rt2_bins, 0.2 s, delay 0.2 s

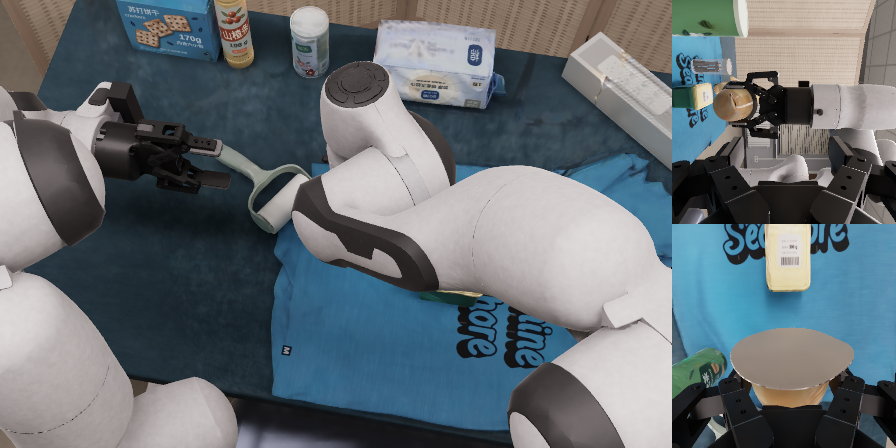R 398 39 189, 0 -9 -100, -100 -2 0, 64. L 400 247 289, 0 -100 2, 1 2 100, 76. Camera -115 0 1237, 43 8 -90, 17 -98 0

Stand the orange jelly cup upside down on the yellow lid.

0 128 121 125 109 129 128 183 128 144 143 128 128 128 28
